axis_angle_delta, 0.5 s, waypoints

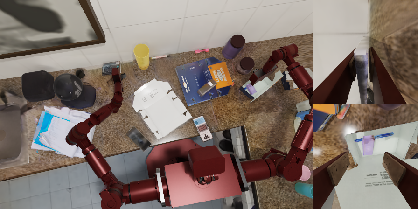R 474 -526 137, -15 -7 -99, 35 -94 1, 55. L 722 336 70, 83 1 -55, -55 0 -83, 13. Camera 164 163 1345, 22 -4 -98, -17 -99 0

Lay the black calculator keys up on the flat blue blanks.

right position: -0.1 -0.3 -0.4; rotation: 0.36 0.61 -0.71 0.6; gripper: 5.5
left position: -0.2 0.1 0.2; gripper: 0.0
